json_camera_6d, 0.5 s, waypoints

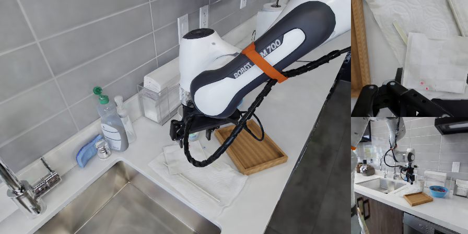R 61 81 704, 4 76 64, -95 24 -22, 88. Camera 604, -5 -76 -65
{"arm": {"position": [0.061, 0.081, 0.704], "rotation": [0.323, 0.600, -0.732, -0.946, 0.236, -0.225], "gripper": 0.088}}

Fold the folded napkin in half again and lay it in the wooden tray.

{"arm": {"position": [0.027, 0.100, 0.738], "rotation": [0.306, 0.606, -0.734, -0.950, 0.240, -0.198], "gripper": 0.088}}
